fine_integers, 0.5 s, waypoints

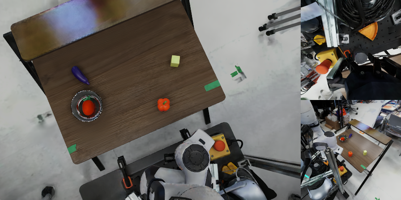R 288 -70 85, -1 1 -100, 29 96 1, 68. Camera 370 19 1317, 12 -5 -99, -37 -93 0
28792,-7046,8485,-4604,-30932,-128,6756

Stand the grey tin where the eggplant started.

28776,-6958,8490,-4607,-30894,-59,2423
